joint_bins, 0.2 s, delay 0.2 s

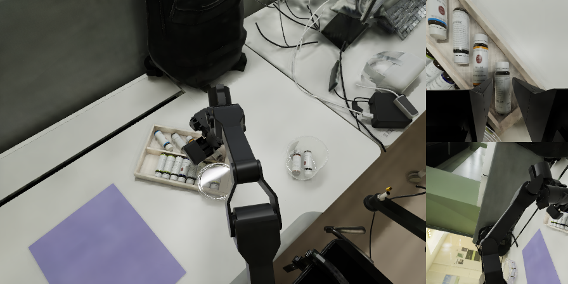R joints -33 149 123 -47 -9 -29, 489 -281 30, 34 -2 -94, -5 -100 1, 29. Camera 155 2 772, 39 -34 -85, -66 -75 0

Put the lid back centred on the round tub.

129 121 144 105 128 129 93
